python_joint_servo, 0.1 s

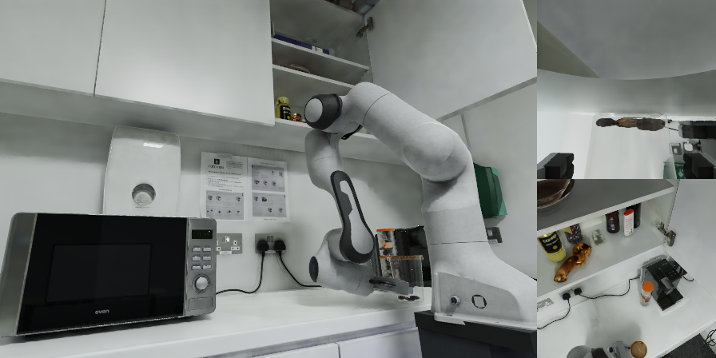R joints 25 37 -14 -146 -67 113 43, 295 -123 38, -15 -96 -25, 99 -15 0, 77. Camera -426 622 145, 88 -40 26, -40 -91 -4
arm.servo_j([0.438, 0.639, -0.239, -2.542, -1.162, 1.966, 0.751])
arm.gripper.move(0.077)

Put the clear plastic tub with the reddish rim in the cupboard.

arm.servo_j([0.430, 0.650, -0.265, -2.547, -1.202, 1.985, 0.764])
arm.gripper.move(0.078)
